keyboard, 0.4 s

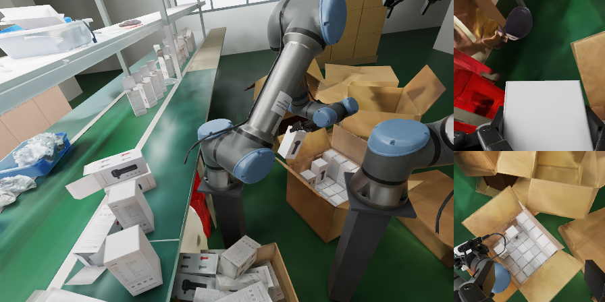R 555 138 825, 13 86 49, 96 1 -27, 88. L 283 642 988, -54 65 53, 84 42 34, 74. Camera 1314, -8 59 81, 99 13 0

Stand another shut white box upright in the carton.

L> d20 f12 w3 e1
